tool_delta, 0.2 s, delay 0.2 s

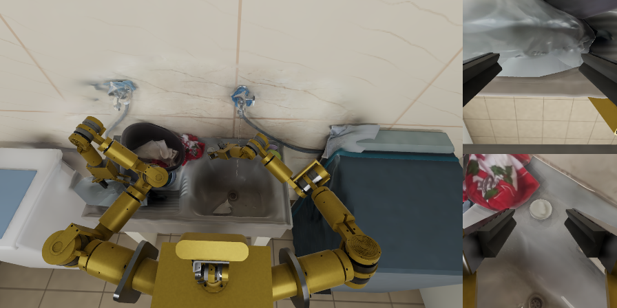R -65 1112 743, -42 74 53, 78 0 62, 63. L -510 1059 489, -1 100 0, 100 1 -1, 91. Camera 1387, 2 84 54, 100 -2 0

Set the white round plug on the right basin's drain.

R499503542500500500499 L500500500500500500500
